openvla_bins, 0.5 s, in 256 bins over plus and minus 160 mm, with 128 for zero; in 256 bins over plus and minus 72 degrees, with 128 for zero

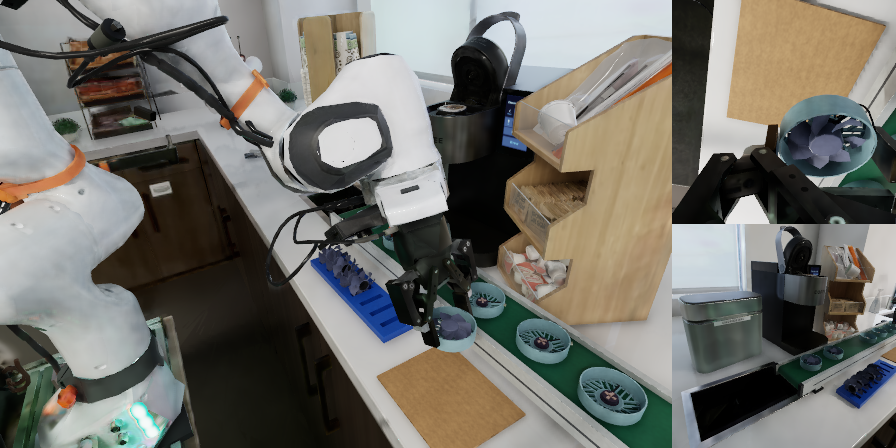R 148 135 521, 31 93 20, 76 -37 54, 65. Camera 488, -10 -87 -48

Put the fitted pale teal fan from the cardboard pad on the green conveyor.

137 84 209 121 62 92 75
